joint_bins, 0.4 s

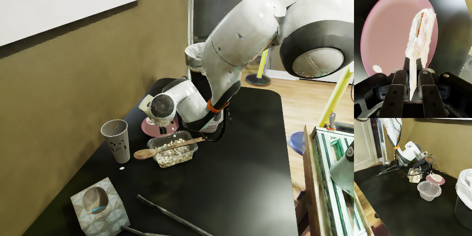R joints 27 53 -31 -99 -52 158 26, 717 -79 78, 36 -60 -71, 37 -61 70, 11. Camera 356 563 654, 32 -73 -61, -93 -38 -4

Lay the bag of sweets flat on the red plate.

128 128 127 128 128 128 128 9
